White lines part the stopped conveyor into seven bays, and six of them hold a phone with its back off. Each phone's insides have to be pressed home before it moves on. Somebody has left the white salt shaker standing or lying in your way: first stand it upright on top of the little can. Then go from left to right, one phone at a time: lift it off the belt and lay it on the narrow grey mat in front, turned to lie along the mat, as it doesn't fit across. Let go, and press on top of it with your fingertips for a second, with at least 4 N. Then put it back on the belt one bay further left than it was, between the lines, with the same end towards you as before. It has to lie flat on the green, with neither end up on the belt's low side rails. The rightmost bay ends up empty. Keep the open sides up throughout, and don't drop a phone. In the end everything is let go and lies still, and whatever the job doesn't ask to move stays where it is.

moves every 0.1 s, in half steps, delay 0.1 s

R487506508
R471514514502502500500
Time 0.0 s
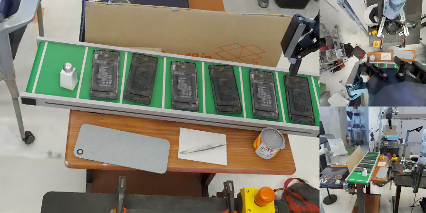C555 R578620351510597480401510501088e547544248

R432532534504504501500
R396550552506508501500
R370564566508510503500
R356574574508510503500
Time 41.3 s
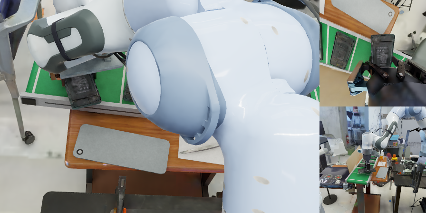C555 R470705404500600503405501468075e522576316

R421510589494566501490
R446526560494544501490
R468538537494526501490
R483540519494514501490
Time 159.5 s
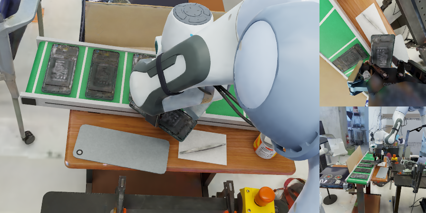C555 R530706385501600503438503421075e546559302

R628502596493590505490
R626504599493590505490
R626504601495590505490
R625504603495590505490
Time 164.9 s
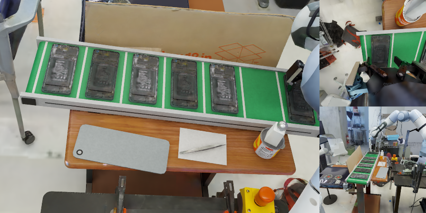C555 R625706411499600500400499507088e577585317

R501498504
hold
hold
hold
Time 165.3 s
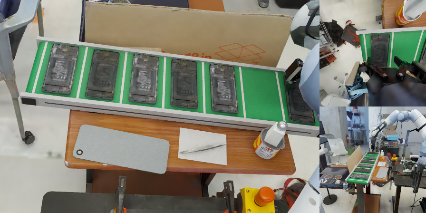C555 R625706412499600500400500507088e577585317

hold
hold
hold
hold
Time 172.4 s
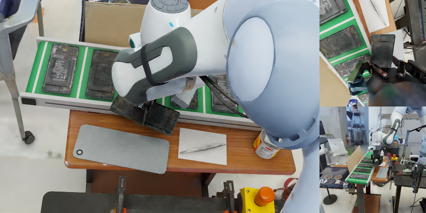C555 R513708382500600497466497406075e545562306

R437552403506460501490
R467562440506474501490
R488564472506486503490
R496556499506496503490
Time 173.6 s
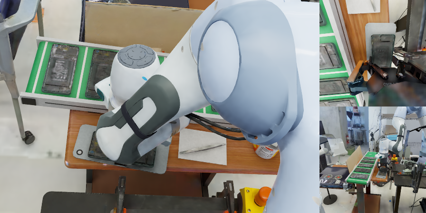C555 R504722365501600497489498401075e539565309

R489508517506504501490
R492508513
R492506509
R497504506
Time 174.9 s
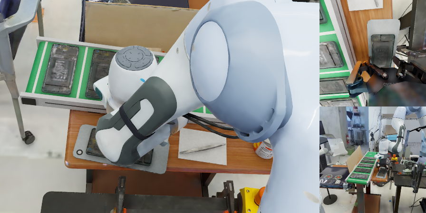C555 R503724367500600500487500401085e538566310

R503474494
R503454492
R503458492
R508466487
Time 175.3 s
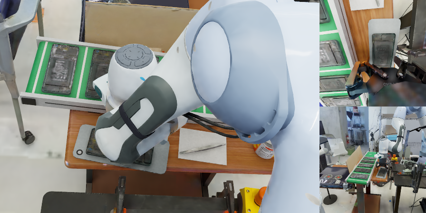C555 R502722369500600502487502401088e538566310

R511482482
R511494480494500499500
R511498480492500499500
R511496482494500499500
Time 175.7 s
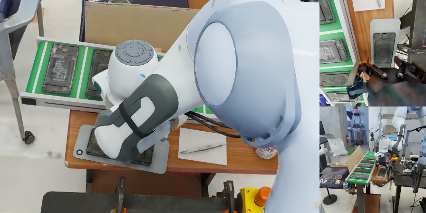C555 R502720369500600503487503401088e539564308

R509496481494500499500
R509496481494500499500
R509496481494500499500
R509496483494500499500
R508496485494498499500
R506494489
R505494495
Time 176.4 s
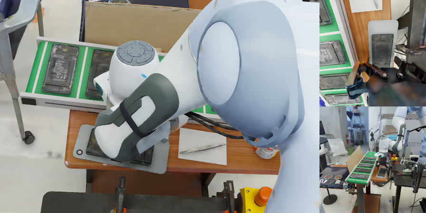C555 R503720367500600500487500401088e539564308

R503494496
R502496498
hold
hold
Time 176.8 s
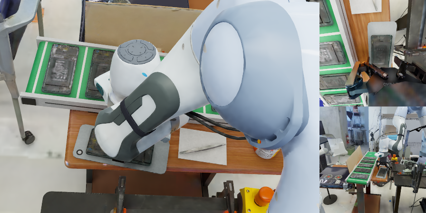C555 R503719367500600500488500401088e540563307

hold
hold
R500502502500500500460
R500504502500500500460
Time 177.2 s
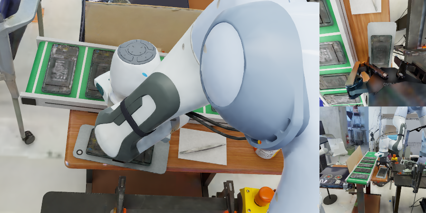C555 R503719367500600500488500401087e540563307

R500504502500500500460
R500504502500500500460
R500504502500500500460
R500504502500500500460
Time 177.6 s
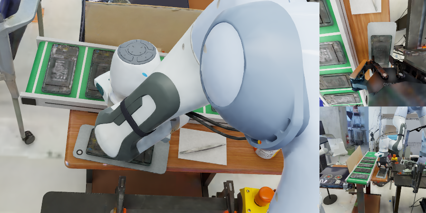C555 R503719367500600500488500401052e540563307

R500504502500500500460
R500504502500500500463
R500504502500500500472
R500504502500500500481
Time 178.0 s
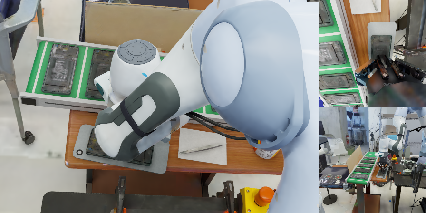C555 R503719367500600500488500401014e540563307

R500504502500500500491
R500504502
R498504502
R498504502
R498502502
hold
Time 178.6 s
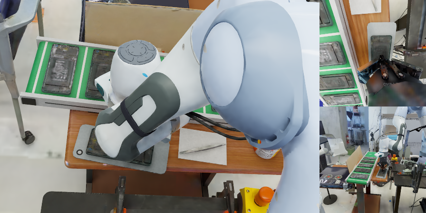C555 R503719367500600500488500401000e540563307

R497500504
R497500504
R501522492
R502526488
R502526486
R500522486
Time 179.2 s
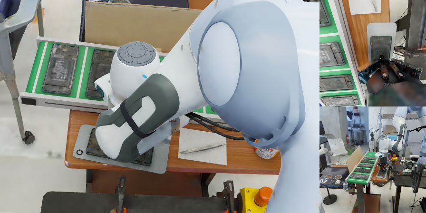C555 R504720366501600499489500401000e539564308

R501520484
R503520482
R503518482
R503520482
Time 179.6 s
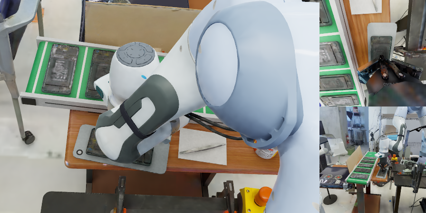C555 R504720366501600500489500401000e539564308

R503518482
R503518482
R503518482
R503518482
R503518482
R503518482
R503518482
R503516482
R503516482
R503516482
R500500500500500500500
hold
R500498500
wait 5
R500488500500500500540
R500478500500500500540
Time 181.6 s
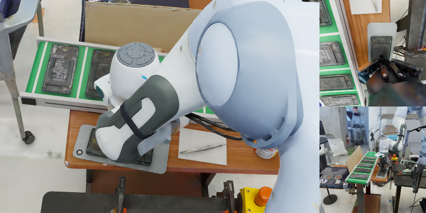C555 R504720366501600500489500401002e539564308

R498482500500502500540
R498486500500504502540
R498490498498504502540
R498494500498506502540
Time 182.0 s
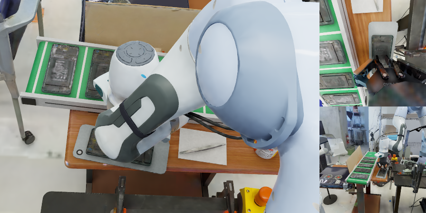C555 R503720367501600501489501401039e539564308

R498500500498506502540
R498506500498504502540
R498512498498504502532
R498518498498504502523
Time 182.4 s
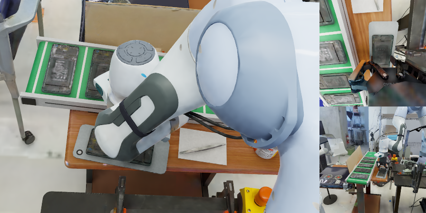C555 R503720368500600501489501401070e539564308

R500518498498504502514
R500518500500504502505
R500514500
R498512502
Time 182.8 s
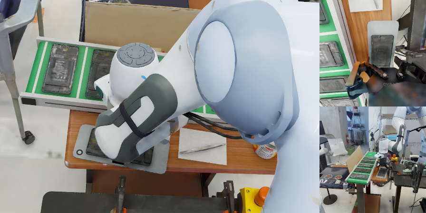C555 R503722367500600499488499401088e539565310

R496508501
R495504503
R493502503
R495500505
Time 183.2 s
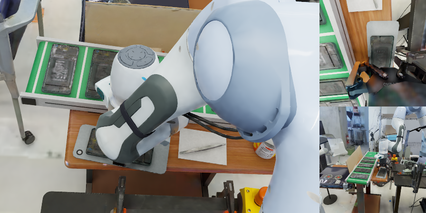C555 R504724367500600498488498401088e539566310

R495500505
R495500503
R496500501
hold
hold
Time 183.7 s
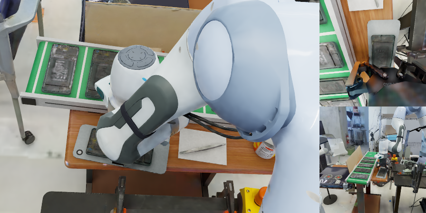C555 R503724367500600500487500401088e539566311

hold
hold
hold
R500500498500500500474
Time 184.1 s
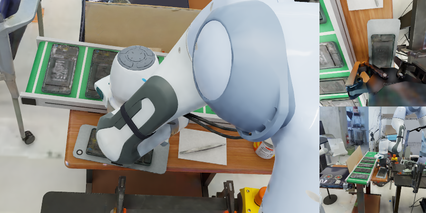C555 R503724367499600500487500401088e539566311

R500500498500500500474
R500500498500500500477
R500498498500500500487
R500498498500500500488
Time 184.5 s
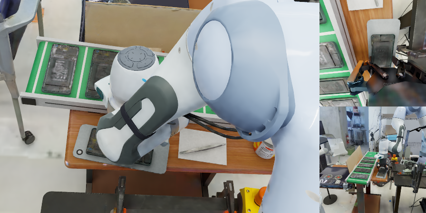C555 R503724367499600500487500401075e539566310

R500498498500500500488
R500480498
R500462498
R506420501500502500490
R512378504498504498490
R551376520498518498490
R590390535499530496490
R634426550497548495490
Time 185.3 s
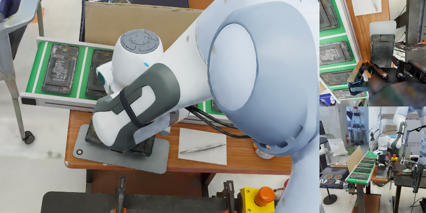C555 R504713371498600501480501402075e541561305

R658458560494560497490
R669480570494568499490
R668488578494572501490
R661492583496574501490
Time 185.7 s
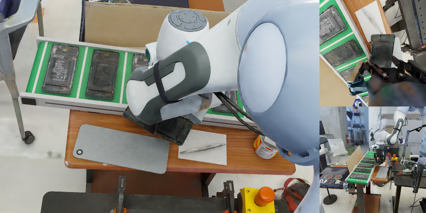C555 R527706380501600502452502412075e547558300

R654496586495576503490
R652500587493576505490
R654502588493576505490
R656504590495576505490
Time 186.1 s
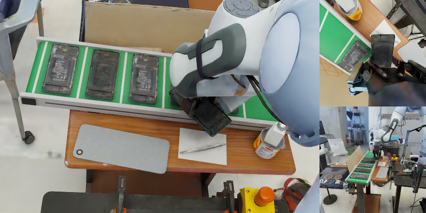C555 R553705391502600503422503437075e553561304

R658504590495576505490
R658504588495576507490
R660504589495576507490
R641506581495568507490
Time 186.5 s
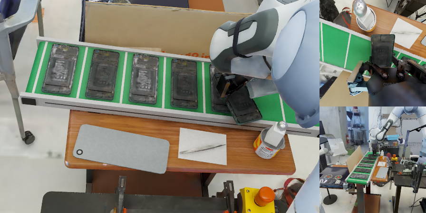C555 R579705402503600502404503471075e560567309

R622508574497560508490
R576524557497540508490
R538540541497526508490
R508546528494514509490
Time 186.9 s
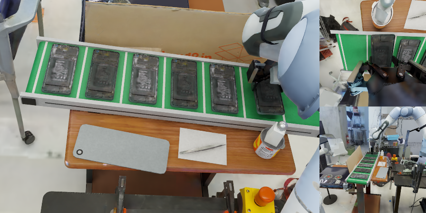C555 R599706411504600502400504499075e565575315

R493544517494506509490
R492532515497504508490
R492522513497502508490
R492512513499502508490
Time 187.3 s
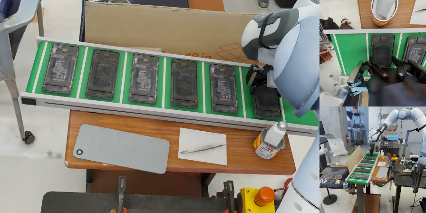C555 R600713412503600500400503502075e567581319

R490508511499502506490
R490502511499502506490
R490502511499502506490
R490502511499502506490
R490502511499502506490
R490502511499502506490
R490502511499502506490
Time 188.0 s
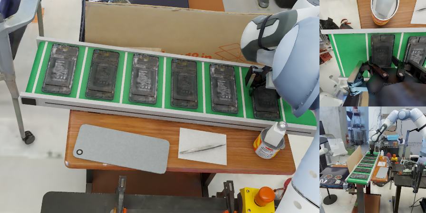C555 R600714412503600500400503503075e567582319

R492502509499502506490
R493500507
R495500503
hold
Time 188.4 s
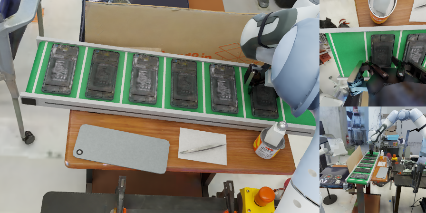C555 R599715413501600500400501504075e567583320

hold
R501500496
R501500496
R501500496
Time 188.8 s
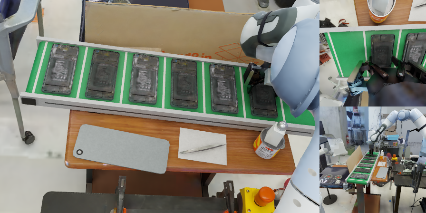C555 R598715413500600500400500504075e567583320

R501500496
R501500496
R501500496
hold
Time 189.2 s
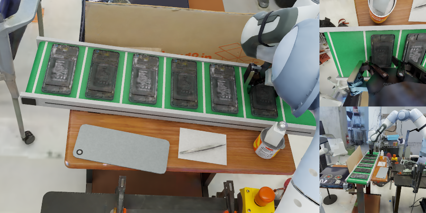C555 R598715413500600500400500504075e568583320

hold
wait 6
R501500496500500500514
R501500496500500500513
R501498496500500500513
